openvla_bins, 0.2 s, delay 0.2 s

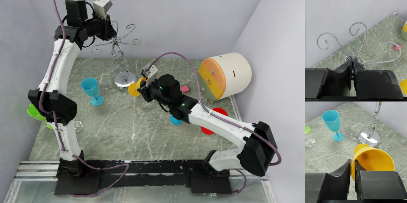R -56 -58 732, -72 -43 54, 67 -64 39, 6. L -177 -321 751, 57 -46 68, 79 53 -30, 4. Camera 854, 4 -52 -86

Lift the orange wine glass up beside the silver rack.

124 138 119 138 120 132 0 145 139 121 129 133 142 0
